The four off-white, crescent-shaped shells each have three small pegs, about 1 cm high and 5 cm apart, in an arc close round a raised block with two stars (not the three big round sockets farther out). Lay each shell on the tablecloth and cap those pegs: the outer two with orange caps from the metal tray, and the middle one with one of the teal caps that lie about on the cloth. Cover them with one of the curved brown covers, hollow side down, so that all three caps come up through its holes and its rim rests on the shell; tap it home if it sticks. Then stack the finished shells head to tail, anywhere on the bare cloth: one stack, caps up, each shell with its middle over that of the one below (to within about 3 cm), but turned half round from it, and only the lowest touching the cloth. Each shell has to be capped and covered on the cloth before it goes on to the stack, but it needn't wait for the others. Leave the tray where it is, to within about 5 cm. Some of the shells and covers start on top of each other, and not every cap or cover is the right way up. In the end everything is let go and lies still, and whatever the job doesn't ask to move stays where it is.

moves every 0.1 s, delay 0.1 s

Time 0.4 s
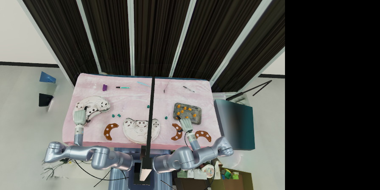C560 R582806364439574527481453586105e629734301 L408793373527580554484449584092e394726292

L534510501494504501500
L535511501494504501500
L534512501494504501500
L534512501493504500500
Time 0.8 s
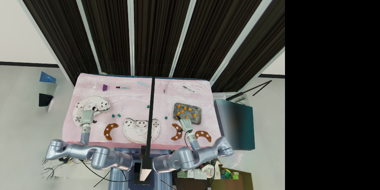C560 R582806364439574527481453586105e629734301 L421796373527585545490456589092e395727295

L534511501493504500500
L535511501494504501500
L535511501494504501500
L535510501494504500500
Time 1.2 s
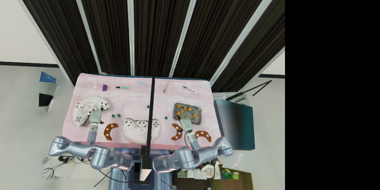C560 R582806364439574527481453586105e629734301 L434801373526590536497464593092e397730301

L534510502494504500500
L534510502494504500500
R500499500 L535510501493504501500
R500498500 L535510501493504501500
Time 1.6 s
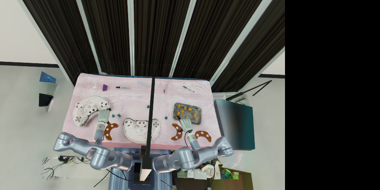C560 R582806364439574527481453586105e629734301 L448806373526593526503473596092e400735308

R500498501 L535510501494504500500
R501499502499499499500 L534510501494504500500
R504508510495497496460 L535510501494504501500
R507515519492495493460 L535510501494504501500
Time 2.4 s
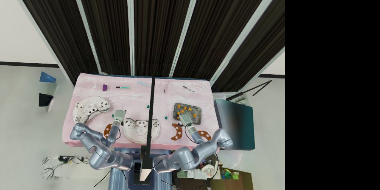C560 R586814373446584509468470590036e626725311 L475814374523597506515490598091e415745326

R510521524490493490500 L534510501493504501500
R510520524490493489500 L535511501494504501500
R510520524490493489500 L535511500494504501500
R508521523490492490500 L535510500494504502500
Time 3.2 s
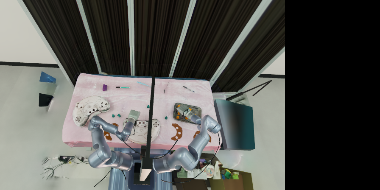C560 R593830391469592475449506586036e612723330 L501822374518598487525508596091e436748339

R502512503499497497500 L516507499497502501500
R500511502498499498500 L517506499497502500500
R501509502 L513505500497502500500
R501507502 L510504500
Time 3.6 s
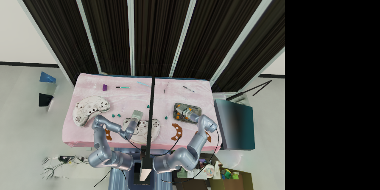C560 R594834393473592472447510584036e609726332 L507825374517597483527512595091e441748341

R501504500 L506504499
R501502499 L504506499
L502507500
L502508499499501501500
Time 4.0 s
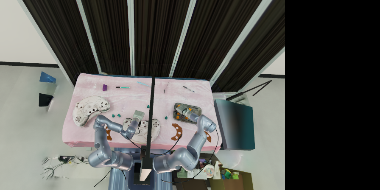C560 R594835394473592472447510584036e608727333 L509826374516597482528513595091e443749341

L502507499
L502504499
L501501499
hold
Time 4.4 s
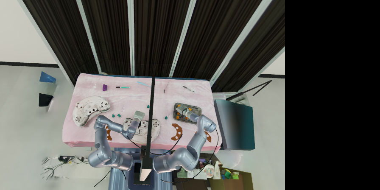C560 R594835393473592472447510584036e608728333 L510828374516597481528514595091e444750341

hold
R500506500 L500502497
R500511500 L500504495500499500500
R500514498 L500510496
R499513499 L499515498
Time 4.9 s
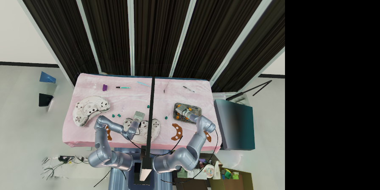C560 R594838393473592472447510584036e608730333 L510830373516597481528514595091e445751340

R499508499500499500474 L498517499
R499503500500499500474 L500517499
R501500500500500500494 L500511499499500499485
L500505499499500499485
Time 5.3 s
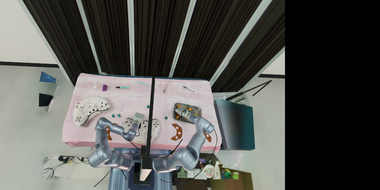C560 R594841393474592472446510584017e608733332 L510836373516597481528514595087e445754339

L499503500500500500492
L499503501
R500500500500500500506 L500503500500500500490
L500501500500500500491
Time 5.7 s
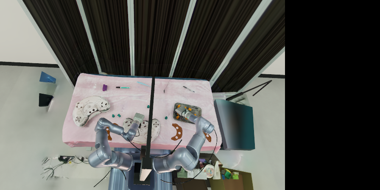C560 R594841393473592472446510584017e608733332 L510837373516597481528514595072e445754339

L500500499500500500480e503495503
L500500499500500500482e503495504
L502500497501507500482
L504499495501515501482
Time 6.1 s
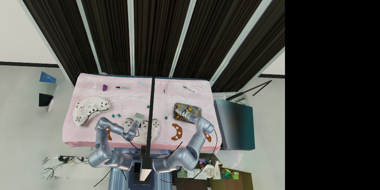C560 R594841393473592472446510584017e608733332 L510837373516597481530514595067e446753339

L504499495502518501490
L505499496502518501490
L504500496502518501490
L503499497502518501490
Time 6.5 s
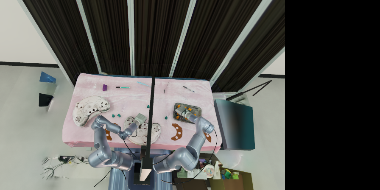C560 R594841393473592472446510584017e608733332 L512837370510598480552512584067e441749340

L503500496502518501490
L503500498503518501490
L503500497503518501490
L502500497502517501490
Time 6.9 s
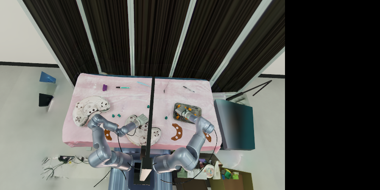C560 R594841393473592472446510584017e608733332 L515837368504598482573510568067e437745341

L503500497502517501490
L503500497502518501490
L504500496502518501490
L503500496502518501490
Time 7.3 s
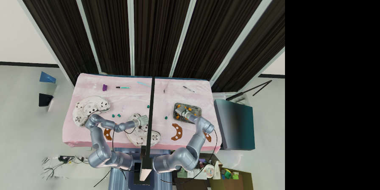C560 R594841393473592472446510584017e608733332 L516837367498599485588509547067e434744340

L504500495501518501490
L504500495501518501490
L505500494501518501490
L505501493501517501490
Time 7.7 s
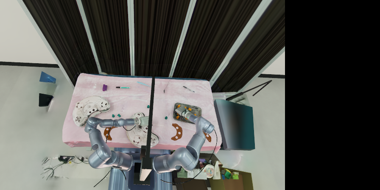C560 R594841393473592472446510584017e608733332 L518836366493599490597509522067e431748336

L506501492501517501490
L506501491500518501490
L506500491500518501490e514512499
L506501489500518501490e517508503
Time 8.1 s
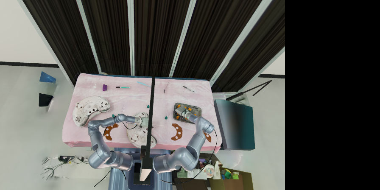C560 R594841393474592472446510584017e608733332 L520836364490599496600510498067e433754334

L506501489500519501490
L506501489499519502490
L504501490499512502490
L504501489499512502490
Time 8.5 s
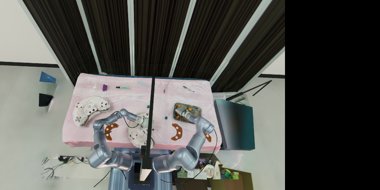C560 R594841393474592472446510584017e608733332 L522836363489599500596511475067e440756336

L504502491501516502490
L503501491500512502490
L503502490499512502490
L504502490500517502490
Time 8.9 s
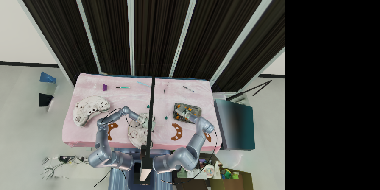C560 R594841393474592472446510584017e608733332 L524836361489599504591512460067e447755338

L502502491500512502490
L499502491499505502490
L498502495
L498502496
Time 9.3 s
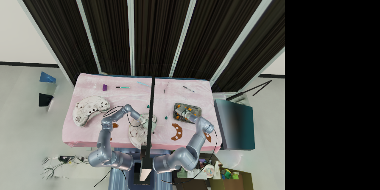C560 R594841393474592472446510584017e608733332 L525836360489599506586513450067e453754340

L498502496
L498502496
L498502497
L498502497
L498502497
L498502497
L498502497
L498502497
L498502497
L498502497
R499487500 L498502497499501501540
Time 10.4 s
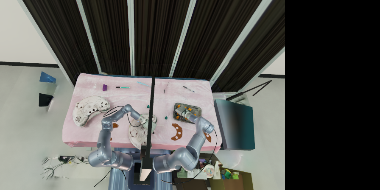C560 R594841393474592472446510584017e608732332 L525836360489599506585513450067e453754340

R498474499 L498502497499501501540
R491474498500499500500 L499501498500501501525
R485482494500498500500 L502497503501499500506
R476490488500497501500 L501498503
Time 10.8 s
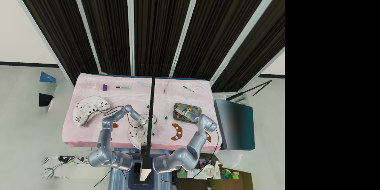C560 R592833392475592471445511583017e608725333 L525837358487599506584514448097e453754340

R472493486500497502500 L500499503
R469495484500497502500 L499485502
R469495484500497501500 L500471500
R468495484499497502500 L492476502500499500500
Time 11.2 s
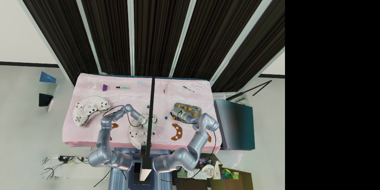C560 R581831386477593470440510579017e609720332 L525832358487599505585514448097e451752341

R469495485500496502500 L486486502499499500500
R470495484500496501500 L475492500496498501500
R468495484500497502500 L469493498495498501500
R468494484500497502500 L465494499495497501500
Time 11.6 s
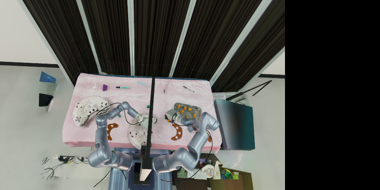C560 R569830379478593469435510575017e608718333 L517827359487599502585513450097e444749341

R468495484499497502500 L465494498494497501500
R467495483499496502500 L465494498494497501500
R467495483500496502500 L465494499495497501500
R468496483500496502500 L465494499495497501500
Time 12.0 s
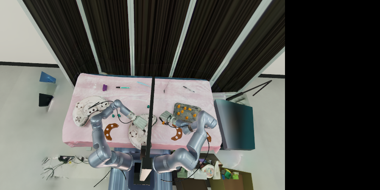C560 R557828373479592468430509571017e605717335 L503824359485599494587510452097e436747340

R469496483499496501500 L465494498495497501500
R469496482499496501500 L466493498496497500500
R469496482500496501500 L466493498496497500500
R470497481500496501500 L465493498497497500500
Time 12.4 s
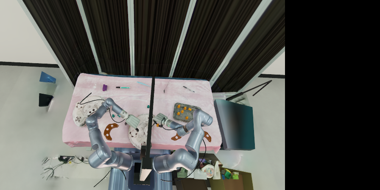C560 R544826367480592468426508567017e599717338 L489822359484598487589508455097e430745337

R469496482499496501500 L465493498498497499500
R469496482499496501500 L465493498500496498500
R468496482500496501500 L466492498501496497500
R468496482500496501500 L466491497503496496500
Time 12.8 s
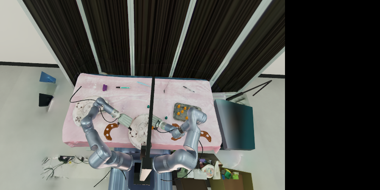C560 R532825360482593467422507562017e591718342 L474819358487598486591506459097e423744334

R468496482499496502500 L466490497505496495500
R470496483500496501500 L467490496507496495500
R474497484500496501500 L471491496507496495500
R480497487499497501500 L479493497505497496500
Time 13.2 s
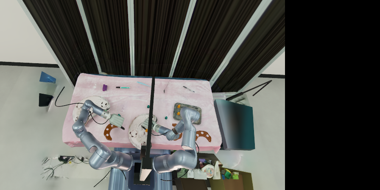C560 R521824354483593466418506557017e583720345 L461816358495600494593502464097e414742326

R484502491 L484496498503498497500e492496492
R486505492500498501500 L487498499503498497500e494497494
R490504494 L490500497
R495505498 L495502498
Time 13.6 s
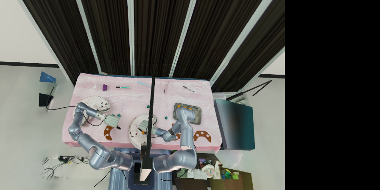C560 R515825350483592465417506555017e578722346 L454814358500600500594500466097e410741322

R497507500 L498503499
R498508499 L501504498
R499507499 L501504498
R500507499 L500504499
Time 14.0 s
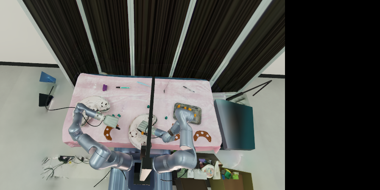C560 R514828350483592465417505555017e577725346 L453815358500600500594500467097e410742322

R500507500 L500504499
R499506499 L501503499
R499503499 L501502498
L501501498
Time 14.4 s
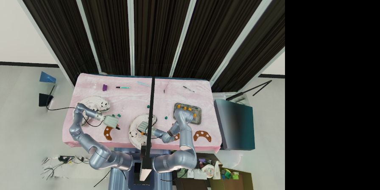C560 R513830350483592465416505555017e576728346 L453816358500600500594500467097e410742323

hold
hold
hold
hold
hold
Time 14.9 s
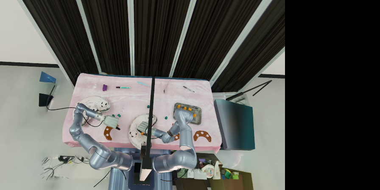C560 R513830350483592465416505555017e576728346 L453816357500600500594500467097e410742322

hold
R500502500
R500503501
R500504500
R499505500
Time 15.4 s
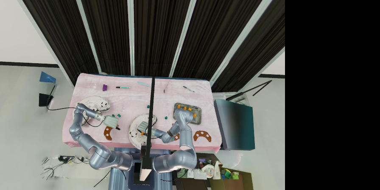C560 R513831350483592465417505555017e576728346 L453816357500600499594500467097e410743322

R500505499
R500505499
R500504499
hold
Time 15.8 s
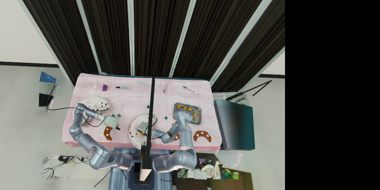C560 R513833350483592465416505555017e576730346 L453816357500600499594500467097e410743322

hold
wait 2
R500502500
R500503500
R500502500500500500517
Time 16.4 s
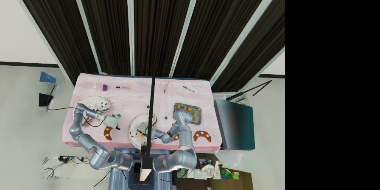C560 R513834350483592465416505555017e576730346 L453816357500600499594500467097e410743322

R500500499500500500517
R500488501500500500508
R500477502
R500479512501503500500
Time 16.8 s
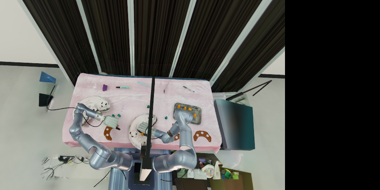C560 R514831350483592465417506555024e576729346 L453816357500600499594500467097e410743322

R502488518501505500500
R504496527501508500508
R504500534501510500508
R505502537501511501505
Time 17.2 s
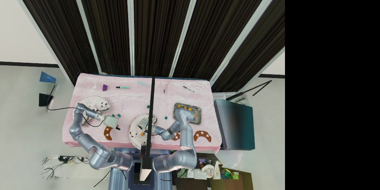C560 R515828358480592467422506562028e577724346 L453816357500600499594500467097e410743322

R505502536501510501500
R505502536501511500500
R505502535501511500500
R503502534501510501500
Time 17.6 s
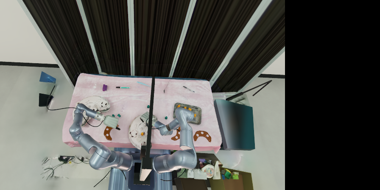C560 R518829373475593472432504573029e576724346 L453816357500600499594500467097e410743322

R504502534501510501500
R503502535501511501500
R503502535501511501500
R503502534501510501500
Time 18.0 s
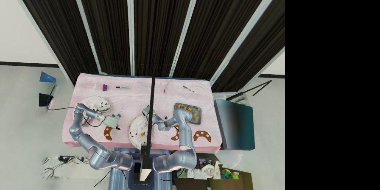C560 R521830388471593477444503583029e574725346 L453816357500600499594500467097e410743322

R504502534500510501500
R503502534500511501500
R503502535501511501500
R502503532501510500500
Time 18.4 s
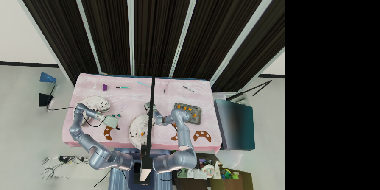C560 R523831402467593483458502591029e570727346 L453816357500600499594500467097e410743322

R503503528500508500500
R501502520500506501500
R502502517501505500500
R501503514500504500500
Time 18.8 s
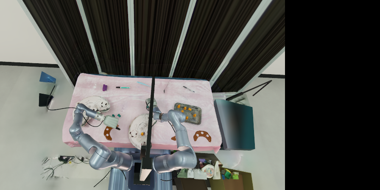C560 R525832413465593488468501595029e565731346 L453816357500600499594500467097e410743322

R500502512500504500500
R500502510500503500500
R499502507500502501500
R500501504
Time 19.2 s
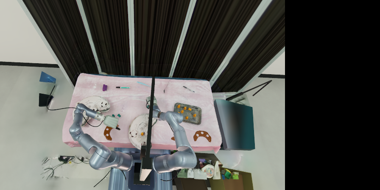C560 R526833418464593490473500596029e562733345 L453816357500600499594500467097e410743322

R500503501
R500506501
R500508501
R500507501
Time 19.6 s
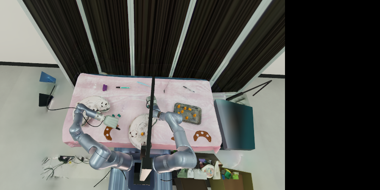C560 R526835419464593490474500596029e562735345 L453816357500600499594500467097e410743322

R500504500
hold
hold
hold
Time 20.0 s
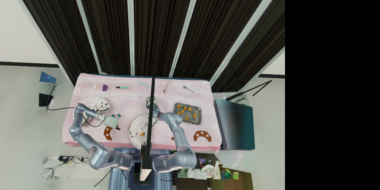C560 R526836419464593490474500596029e561737345 L453816357500600499594500467098e410743322

R500504501
R501508501
R501508500
R500507500
R500506500
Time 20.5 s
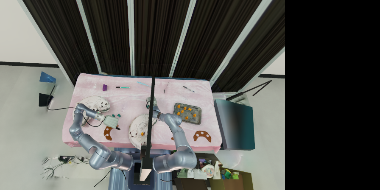C560 R526838419464593490474500596029e561740344 L453816357500600499594500467098e410743322

R500507499
R500507500
R500505500
R500503499500501500477
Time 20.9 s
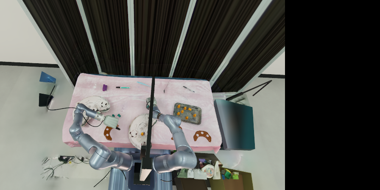C560 R526841419464593490474500596029e561742343 L453816357500600499594500467098e410743322

R500501500500501500477
R500500500500500500492
hold
hold
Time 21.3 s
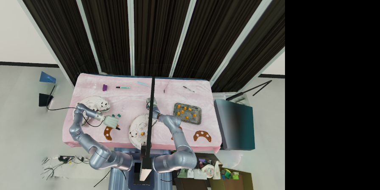C560 R526842419464593490474500597017e561743343 L453816357500600499594500467098e410743322

hold
R499500500500500500506
R499485500
R499471500
R499468496501497500500
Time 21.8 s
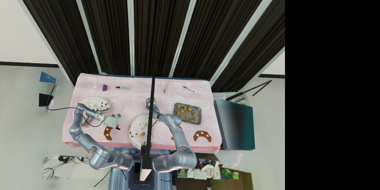C560 R526838418464593489474501596017e561739344 L453816357500600499594500467098e410743322

R497474488501494500500
R493485476500490499500
R491491471500487500500
R491496467500486500500
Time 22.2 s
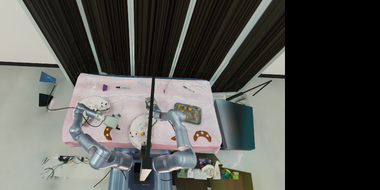C560 R524830411465593486464501593017e566728346 L453816357500600499594500467098e410743322

R492497468500486500500
R491497468500486500500
R492497468500486500500
R491497467500486500500
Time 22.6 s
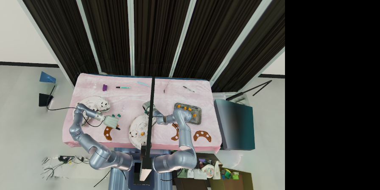C560 R520829397469593478445501584017e574726346 L453816357500600499594500467098e410743322

R491497468500487500500
R491497468500487500500
R491497468500486500500
R491498468500486500500
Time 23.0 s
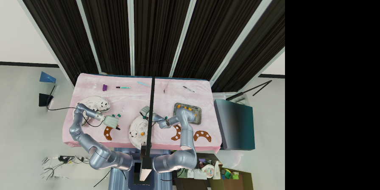C560 R516828384475593472430502571017e579724346 L453816357500600499594500467098e410743322

R491498467500486500500
R491498468500487500500
R493498473500489500500
R495499480500491500500
